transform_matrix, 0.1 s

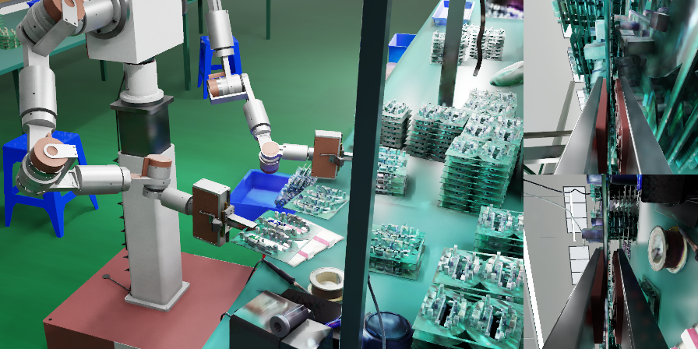R 547 -433 148, 98 -17 -6, -5 2 -100, 4. L 666 223 84, 95 31 -7, -7 -1 -100, 4. Base. Camera 1072 -1700 918, -33 85 -42, 93 36 0
right matrix: -0.176 -0.055 0.983 0.547 -0.984 0.022 -0.175 -0.433 -0.012 -0.998 -0.058 0.148; gripper: 0.004
left matrix: 0.305 -0.067 0.950 0.666 -0.952 -0.009 0.305 0.223 -0.012 -0.998 -0.066 0.084; gripper: 0.004
base: 0.000 0.000 0.000

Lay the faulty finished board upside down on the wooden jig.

right matrix: -0.170 -0.035 0.985 0.550 -0.984 0.063 -0.167 -0.431 -0.057 -0.997 -0.046 0.154; gripper: 0.000
left matrix: 0.294 -0.072 0.953 0.665 -0.955 0.026 0.297 0.220 -0.046 -0.997 -0.062 0.099; gripper: 0.000
base: 0.000 0.000 0.001
